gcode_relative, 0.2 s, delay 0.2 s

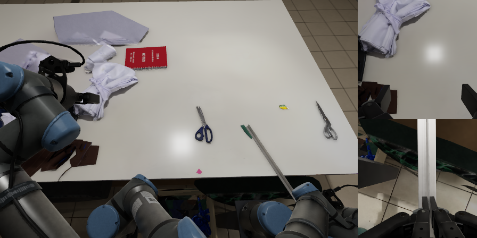R 30 -534 28, 19 6 -98, 37 -93 1, 4. L 376 364 415, 47 -2 -88, -1 -100 1, 88. Camera -4 41 949, 49 -1 -87, -3 -100 0

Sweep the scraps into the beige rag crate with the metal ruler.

T1 G91 G1 X-2.6 Y8.3 Z0.2 A-0.2 B0.0 C1.8 S0.0
